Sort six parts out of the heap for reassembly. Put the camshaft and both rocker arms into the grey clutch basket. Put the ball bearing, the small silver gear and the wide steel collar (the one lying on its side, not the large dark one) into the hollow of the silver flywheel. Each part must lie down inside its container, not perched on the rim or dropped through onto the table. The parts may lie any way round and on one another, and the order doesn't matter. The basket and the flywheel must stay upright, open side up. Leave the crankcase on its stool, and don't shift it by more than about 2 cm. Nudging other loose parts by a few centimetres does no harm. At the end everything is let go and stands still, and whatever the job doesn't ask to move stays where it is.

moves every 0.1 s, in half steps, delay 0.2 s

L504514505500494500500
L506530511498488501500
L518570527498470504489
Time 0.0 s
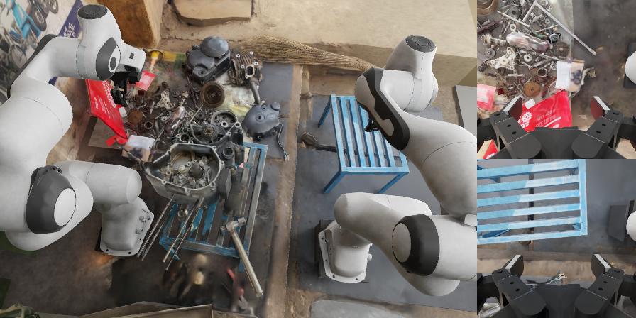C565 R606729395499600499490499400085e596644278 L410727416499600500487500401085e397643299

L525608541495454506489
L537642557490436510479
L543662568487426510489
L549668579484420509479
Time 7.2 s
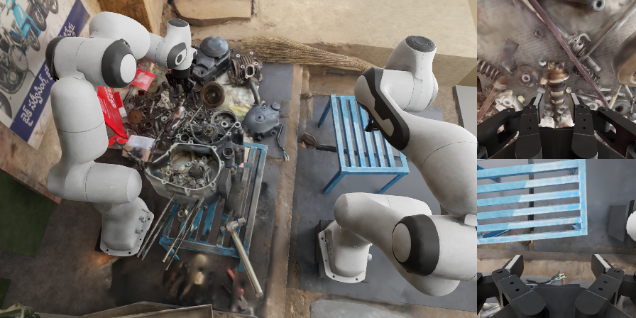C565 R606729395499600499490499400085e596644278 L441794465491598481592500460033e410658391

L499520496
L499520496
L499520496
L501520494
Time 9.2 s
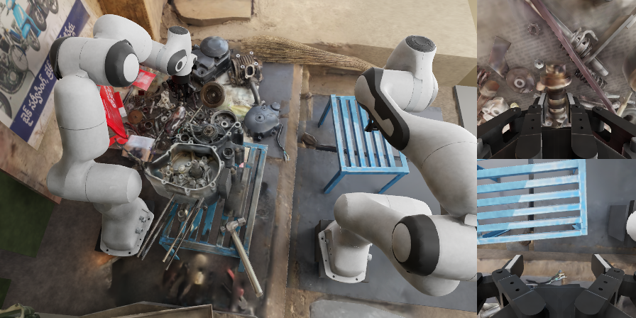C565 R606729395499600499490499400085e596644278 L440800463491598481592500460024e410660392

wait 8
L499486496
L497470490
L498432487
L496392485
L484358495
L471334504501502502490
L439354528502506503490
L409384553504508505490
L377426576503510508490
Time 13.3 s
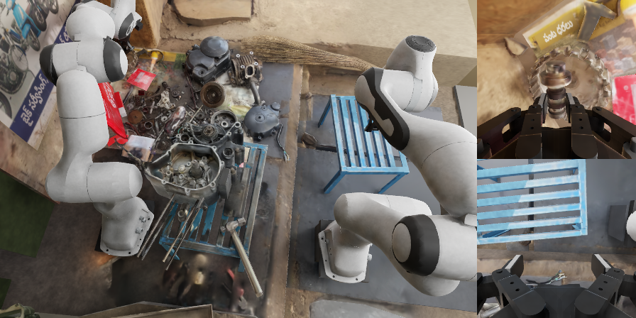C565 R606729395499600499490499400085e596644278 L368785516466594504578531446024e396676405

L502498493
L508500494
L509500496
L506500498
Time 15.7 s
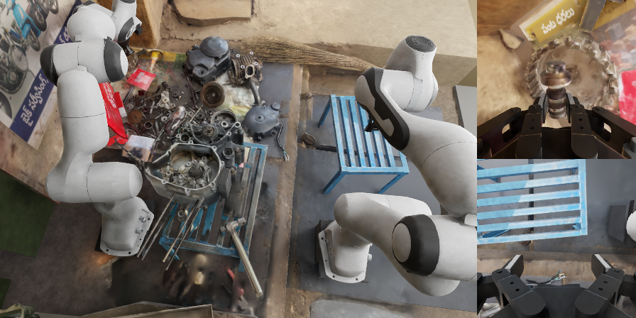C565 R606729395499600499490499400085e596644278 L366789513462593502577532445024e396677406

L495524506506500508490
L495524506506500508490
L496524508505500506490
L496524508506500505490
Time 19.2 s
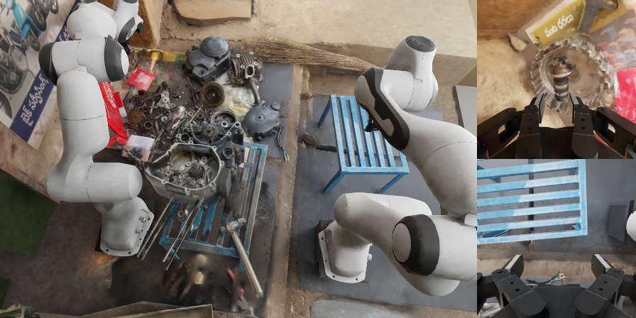C565 R606729395499600499490499400085e596644278 L370784511462592507574535443036e398671402

L608486317487524465514
L607484316488524467508
L604482318489526466507
L603482321491526467500
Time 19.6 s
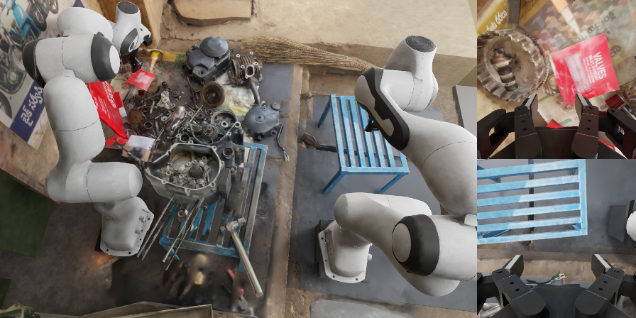C565 R606729395499600499490499400085e596644278 L385785492476597505571521433051e398658391

L595484330490524470500
L587486338491522472500
L566498371493518478500
L546508398495514484500
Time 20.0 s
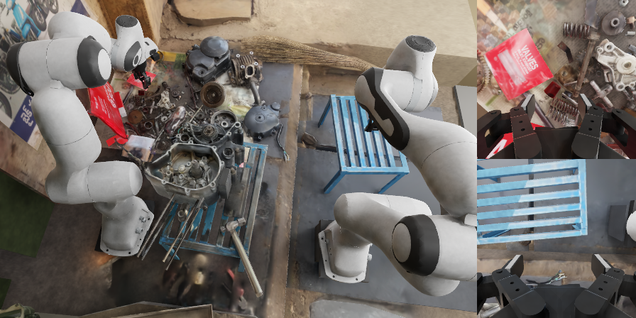C565 R606729395499600499490499400085e596644278 L400784470491600502565507424055e398649379

L523524433497508490500
L511536457500504493500
L504542472498502494500
L502550479498502494500
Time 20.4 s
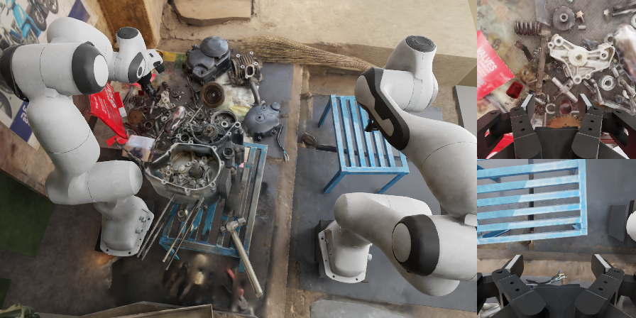C565 R606729395499600499490499400085e596644278 L408786458497600501560502420055e399645373

L501550484
L499548488
L496536488
L496524491
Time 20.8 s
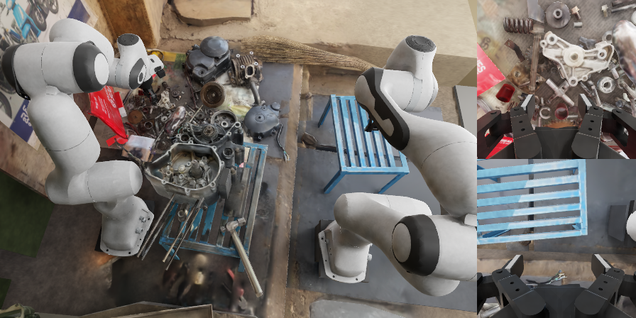C565 R606729395499600499490499400085e596644278 L408791457499600501560501420055e399646375

L496512491
L495508494
L495506494
L495506494
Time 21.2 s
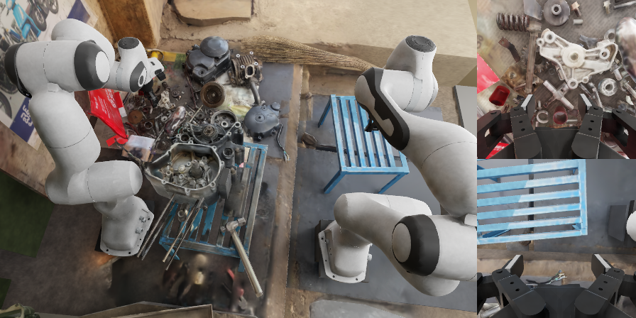C565 R606729395499600499490499400085e596644278 L408794456500600501560501420055e398647377

L497506492
L498506494
L501506494
L504504495
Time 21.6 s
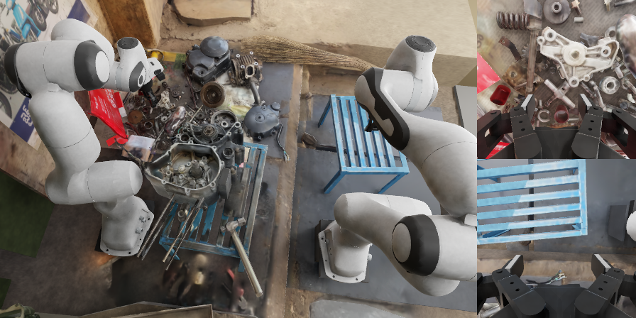C565 R606729395499600499490499400085e596644278 L408794456500600500559501419055e398647377

L504502495
L503500498
hold
hold
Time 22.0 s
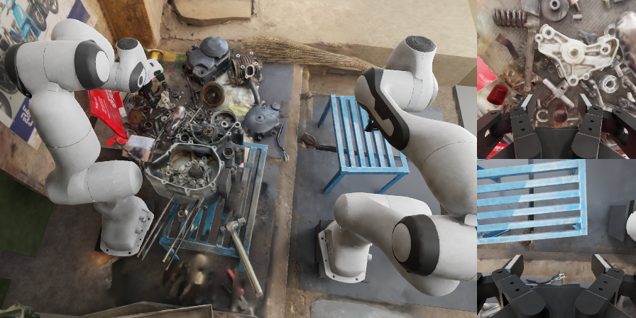C565 R606729395499600499490499400085e596644278 L408795455500600500559500419055e398648378

hold
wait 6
L502502499500500500491
L500508497500500500491
L499512496500500500492
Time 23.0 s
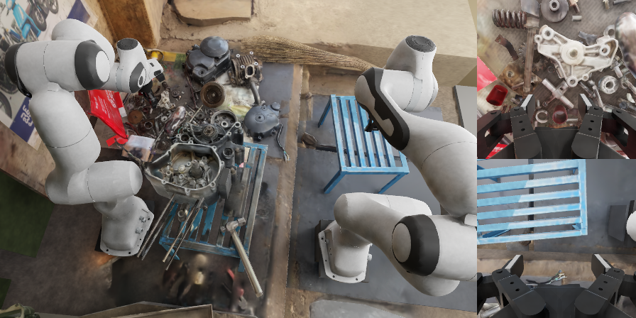C565 R606729395499600499490499400085e596644278 L408795455500600500559500420055e398648378

L498518497
L498522497
L497524500
L497524502
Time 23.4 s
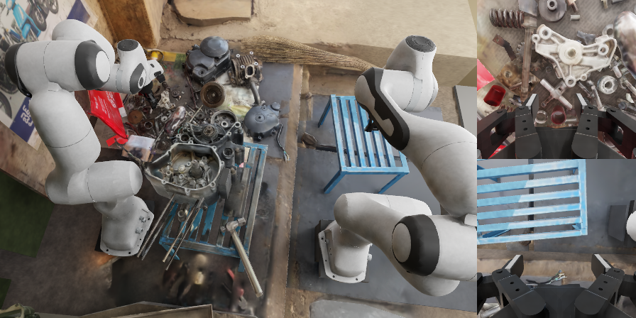C565 R606729395499600499490499400085e596644278 L408795455501600500559500419046e398648378

L495524504
L495522504
L496522505
L495522506
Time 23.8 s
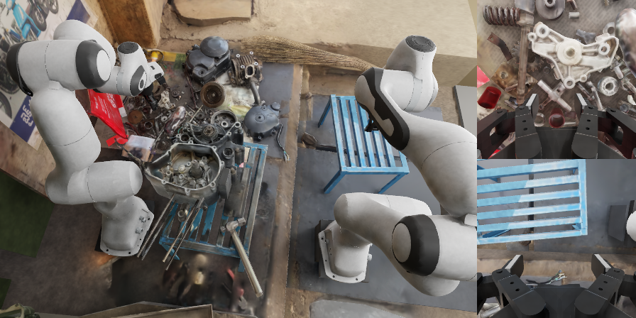C565 R606729395499600499490499400085e596644278 L408798454501600500559499420046e398649380

L495522506
L495522506
L496522508
L494522509
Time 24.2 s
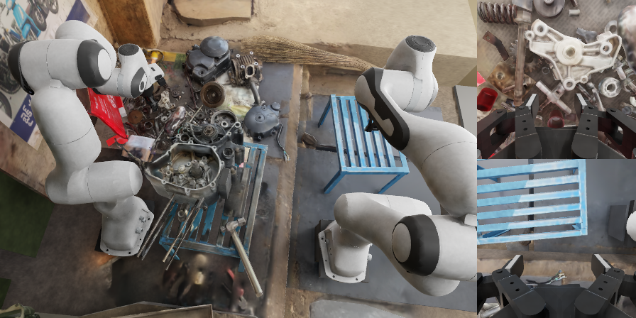C565 R606729395499600499490499400085e596644278 L408800454501600500559499420046e398650381

L494522509
L494518509
L496514511
L494510512
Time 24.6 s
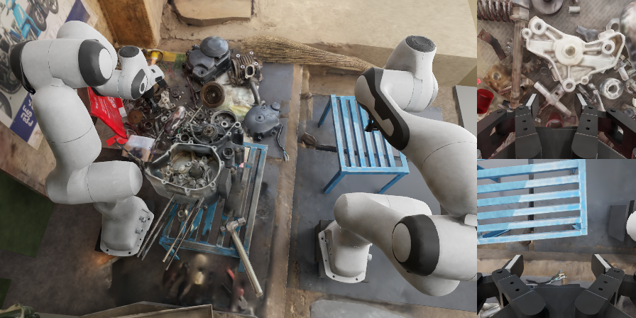C565 R606729395499600499490499400085e596644278 L408802453502600500560499420046e398651382

L494508512
L494508512
L494508512
L494508512
L497506510
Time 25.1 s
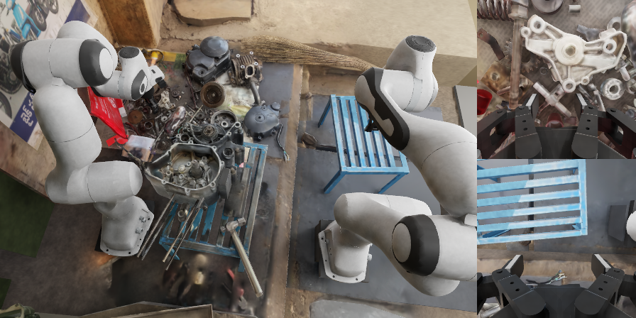C565 R606729395499600499490499400085e596644278 L408802453501600500560499420046e398651383

L498504507
hold
hold
hold
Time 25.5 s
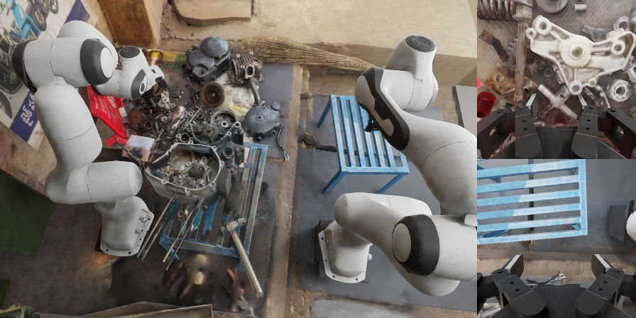C565 R606729395499600499490499400085e596644278 L408803455501600500559500419046e398652384

L500496497
L500496497
L500496497
L500496497
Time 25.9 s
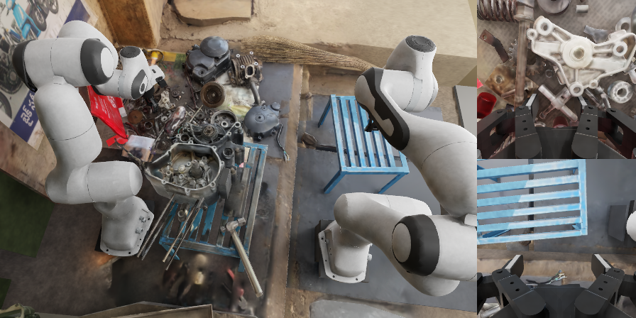C565 R606729395499600499490499400085e596644278 L408804455500600500559500419046e398652384

L500496497
L500496497
L500496497
L500496497500500500460
L498498497500500500460
L498496497500500500460
L500500493498500501467
L500500493498500501467
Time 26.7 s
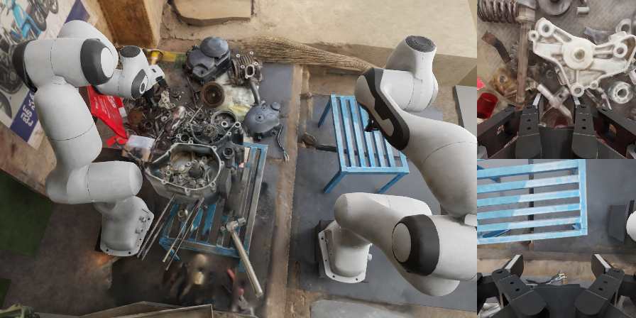C565 R606729395499600499490499400085e596644278 L408803456500600500559500420033e398652384

L500500493498500501467
L498500494
L499500496
L499500496
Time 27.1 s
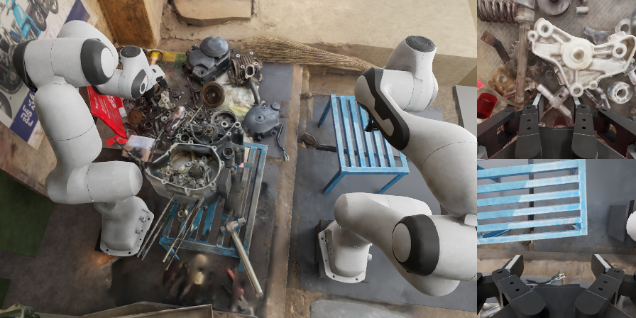C565 R606729395499600499490499400085e596644278 L408803455500600500559500420033e398652384

L499500496
L499500496
L499500496
L499500496
L499500496
L498500497
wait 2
L500486493
L499472488
L498436487
L500400490
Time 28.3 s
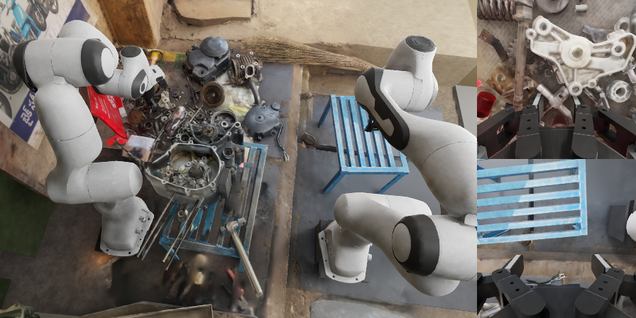C565 R606729395499600499490499400085e596644278 L408803454500600499559499420033e398651383

L496370511504496499490
L490354527507492500490
L472372563508480501490
L455398593511470504490
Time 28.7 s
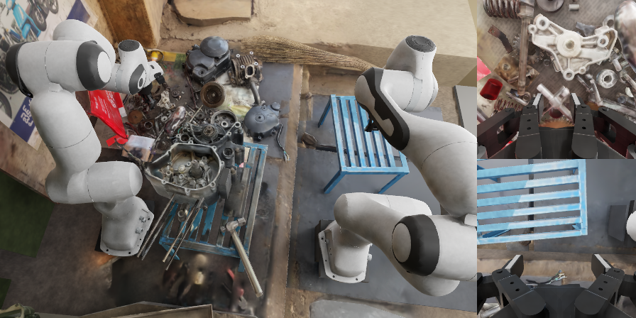C565 R606729395499600499490499400085e596644278 L406793453497600498560500420033e399647376

L436440632510460507490
L424474659510456510490
L415500673510454513490
L415520681508452514490
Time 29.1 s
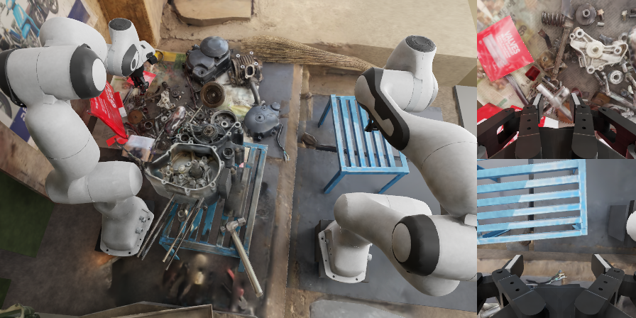C565 R606729395499600499490499400085e596644278 L399776463493600502571507430033e399643369

L419530683508452514490
L421530686509452516490
L423526682509454516490
L424520676508456517490
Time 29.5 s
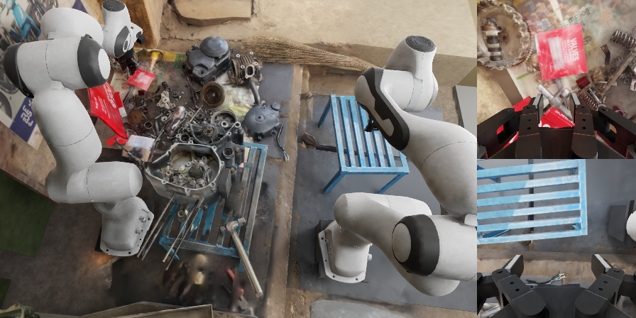C565 R606729395499600499490499400085e596644278 L385774483484599504586516451033e397650381

L438524651508466514490
L451530629507474512490
L472544593506484508490
L488554564504492505490
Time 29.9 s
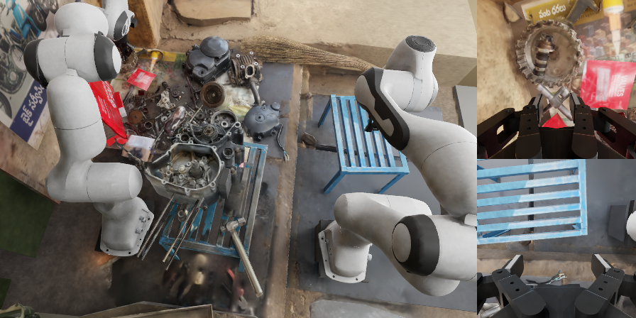C565 R606729395499600499490499400085e596644278 L373776503475597502593524472033e398662395

L498552544
L502542533
L503526530
L503514530
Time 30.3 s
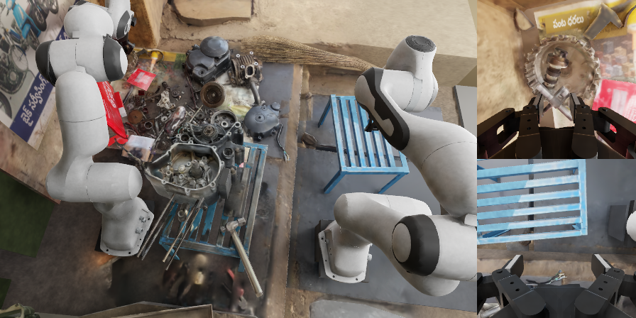C565 R606729395499600499490499400085e596644278 L370782509472596501593527477033e398670401

L501508532
L501506532
L502508529
L503510520
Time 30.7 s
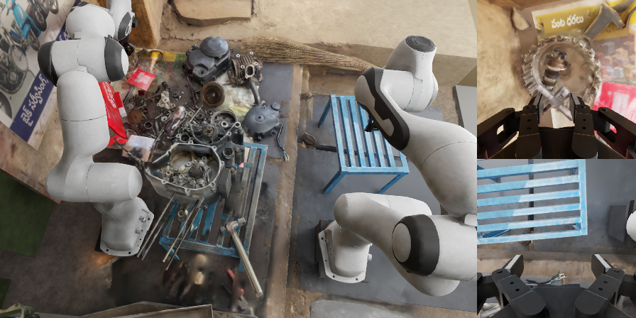C565 R606729395499600499490499400085e596644278 L370784510472596501593528477033e398672402

L501510512
L501506504
hold
L500496497
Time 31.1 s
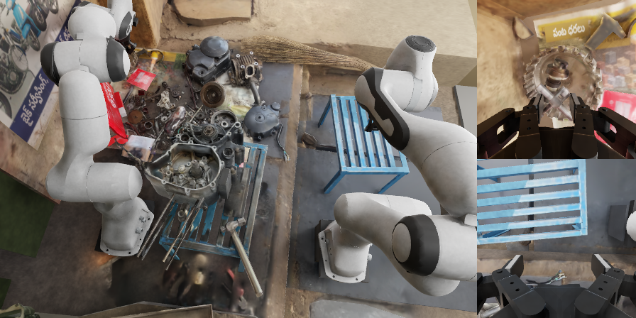C565 R606729395499600499490499400085e596644278 L371785513472596503593528477033e398674404

L500494497
L500494497
L501496494
L501496494
L501496494
L501496494
L501496494
L501504494
L502512493
L504520495
L504526495
L505528496
L503530498
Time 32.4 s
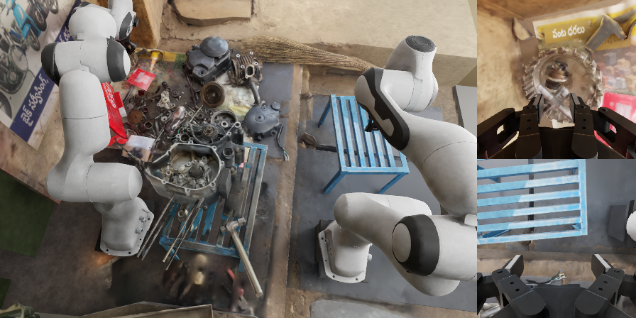C565 R606729395499600499490499400085e596644278 L371786513472596503593528477033e398675404

L503530500
L504530502
L502530503
L502530503
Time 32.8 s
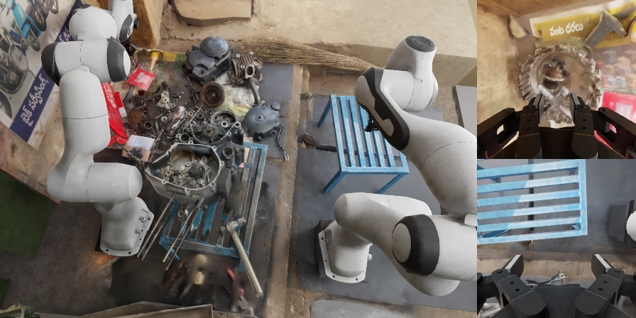C565 R606729395499600499490499400085e596644278 L371788512472596503593528477033e398675404

L502530503
L502530503
L501528504
L501528504
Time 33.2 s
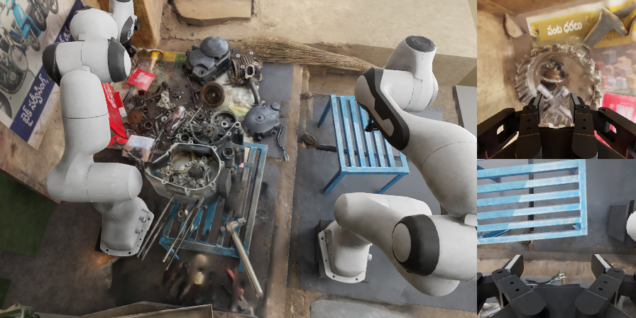C565 R606729395499600499490499400085e596644278 L371790512472596503593528476033e398676405

L501524504
L501522504
L501518504
L499516506
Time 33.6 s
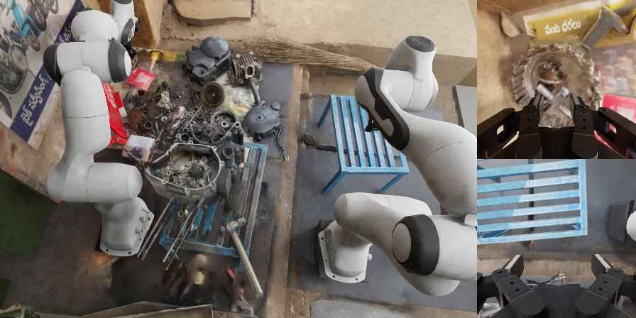C565 R606729395499600499490499400085e596644278 L371792512472596503593528476033e398677405

L499516506502498499514
L499516506502498499507
L501514504502498499507
L501510504
